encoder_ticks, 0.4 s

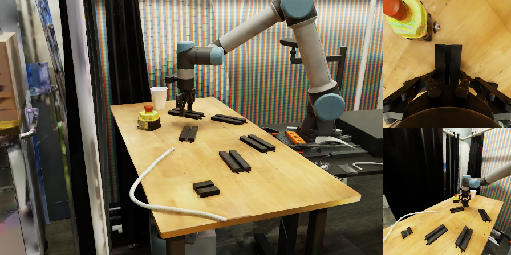R joints -200 -68 101 -123 -90 17, 596 -80 68, 0 0 -100, -61 -79 0, 60. Camera 836 1434 530, -16 -93 -33, -98 17 0
-233,1271,3201,647,1021,2246,60

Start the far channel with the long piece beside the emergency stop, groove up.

-287,1268,3238,615,1024,2502,20
